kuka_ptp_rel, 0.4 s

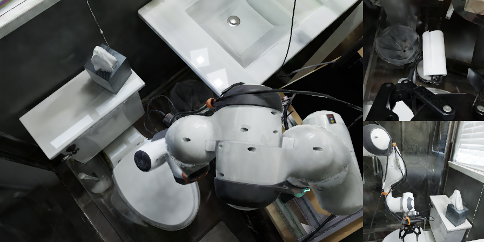R joints -23 36 -15 -135 -33 144 -22, 233 -311 -65, -55 -17 -82, -30 95 0, 89. Camera 374 -91 1040, -13 -25 -96, -88 48 0

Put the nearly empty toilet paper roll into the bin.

PTP_REL {A1 -0.55, A2 5.24, A3 -1.68, A4 0.54, A5 -1.71, A6 5.10, A7 1.24}
